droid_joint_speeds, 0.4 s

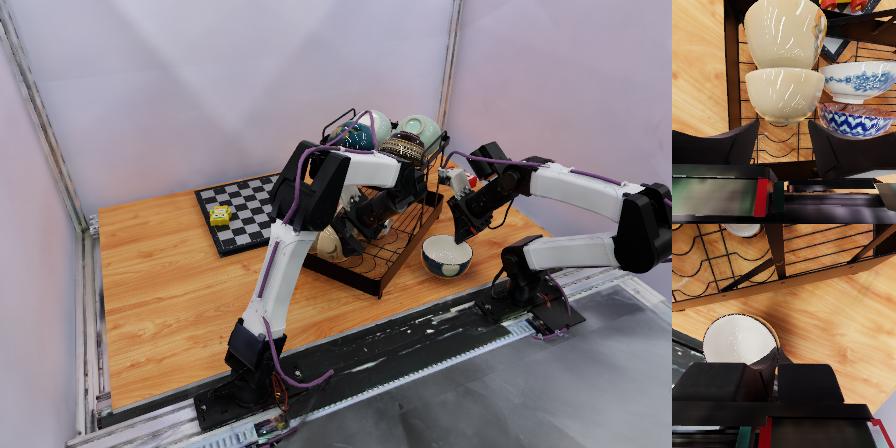R joints 10 37 28 -45 -11 -11, 169 -250 83, 53 29 -80, 42 -91 -4, 3. L joints -65 119 95 -69 -45 -107, 252 -15 88, 62 33 -71, 59 -79 15, 78. Camera -548 381 775, 74 -33 -58, -40 -92 0

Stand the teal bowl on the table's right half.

[-0.07, -0.04, -0.10, 0.06, -0.05, 0.01, 1.00, 0.02, 0.03, -0.07, 0.12, 0.00, 0.03, 0.10]
